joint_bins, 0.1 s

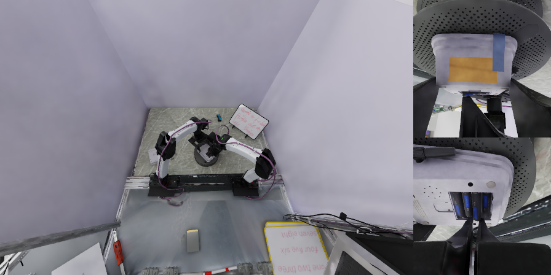R joints 50 88 67 -56 2 97, 184 -38 125, 16 16 -97, -72 -66 -23, 6. L joints -39 117 100 -76 12 -83, 248 13 121, -16 -14 -98, 68 -73 -1, 84. Camera -160 12 972, 50 -3 -87, 1 -100 3

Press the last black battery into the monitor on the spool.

128 129 128 128 128 128 17 128 128 128 128 128 128 112
